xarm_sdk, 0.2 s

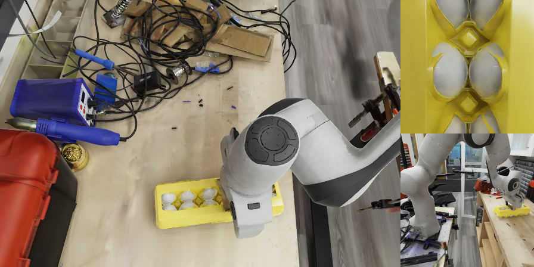R 604 188 81, 8 -2 -100, -19 98 -4, 70. Camera 666 364 711, 2 -45 -89, -100 -6 1
arm.set_servo_cartesian([603.6, 187.5, 81.4, -177.9, 4.5, -168.7])
arm.set_gripper_position(759)

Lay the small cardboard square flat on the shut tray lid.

arm.set_servo_cartesian([603.3, 185.4, 84.5, -177.7, 4.6, -168.9])
arm.set_gripper_position(731)
